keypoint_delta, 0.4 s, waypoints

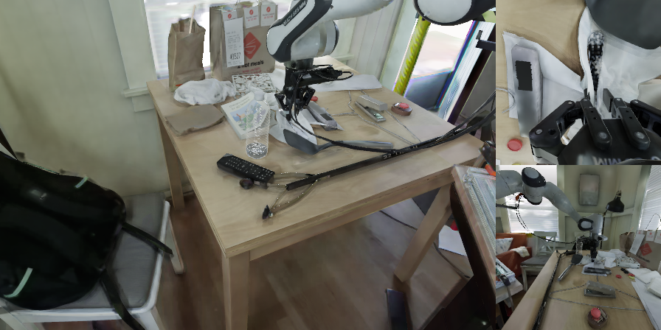R 158 518 896, 2 100 -3, -92 1 -40, 28. Camera 557, 1 63 77, 100 -2 0

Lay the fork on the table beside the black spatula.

R498519506490500504499499508
